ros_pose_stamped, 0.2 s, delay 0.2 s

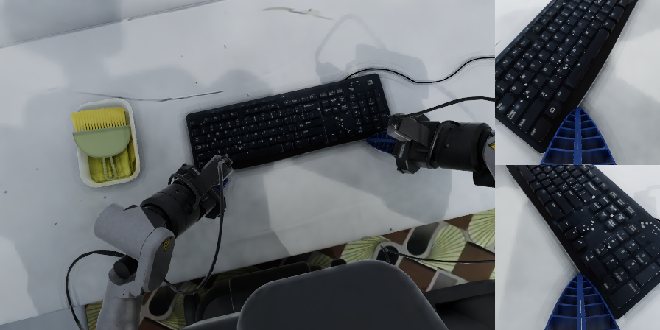R 313 -292 15, 36 56 -75, 84 -54 -1, 0. L 312 44 14, 34 -57 -75, -85 -53 1, 0. Camera 184 20 924, 15 -4 -99, -22 -97 0
right_pose: {position: {x: 0.3127, y: -0.2923, z: 0.0147}, orientation: {x: -0.822, y: -0.445, z: -0.312, w: 0.173}}
right_gripper: {position: 0.0000}
left_pose: {position: {x: 0.3120, y: 0.0441, z: 0.0140}, orientation: {x: 0.818, y: -0.454, z: 0.305, w: 0.177}}
left_gripper: {position: 0.0000}

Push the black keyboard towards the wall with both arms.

right_pose: {position: {x: 0.3745, y: -0.2905, z: 0.0174}, orientation: {x: -0.835, y: -0.439, z: -0.296, w: 0.153}}
left_pose: {position: {x: 0.3750, y: 0.0417, z: 0.0175}, orientation: {x: 0.839, y: -0.452, z: 0.266, w: 0.142}}
